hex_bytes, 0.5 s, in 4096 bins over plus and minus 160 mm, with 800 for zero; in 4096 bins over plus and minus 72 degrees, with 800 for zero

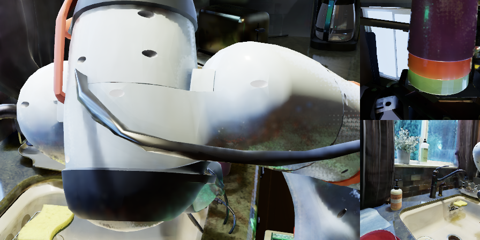R 80 422 969, 58 -6 81, -81 1 58, 88. Camera 545, 0 40 92, 100 0 0

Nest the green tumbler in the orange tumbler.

75E8056C6805801800000
